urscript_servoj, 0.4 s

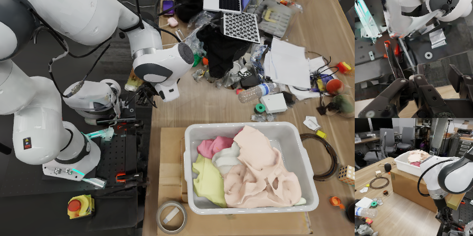R joints 13 -2 16 -151 24 122 24, 231 208 217, -49 10 -86, 20 98 0, 34. Camera 357 -295 1008, 3 46 -89, 100 -4 1
servoj([0.2253, -0.0430, 0.2779, -2.6427, 0.4193, 2.1239, 0.4185])
rq_move(159)

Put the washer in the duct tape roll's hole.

servoj([0.2575, 0.1390, 0.3003, -2.6650, 0.4613, 2.2949, 0.4632])
rq_move(161)
